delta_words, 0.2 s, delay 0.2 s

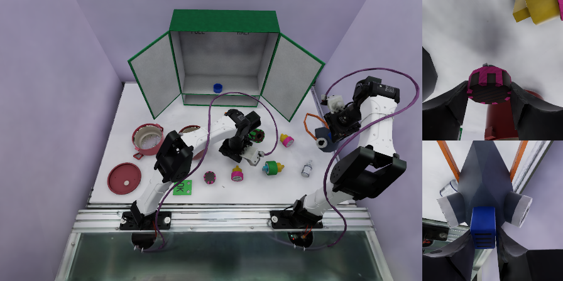R 484 654 380, 2 99 16, 93 -8 36, 24. L 76 778 390, 8 100 -3, -59 2 -81, 52. Camera 850, 0 87 49, 100 0 0

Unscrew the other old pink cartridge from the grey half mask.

R right 5 down 53 away 73 tipnear 2 cw 22 tipleft 3 close 24 L left 7 down 33 away 2 tipaway 1 cw 3 tipleft 3 close 41
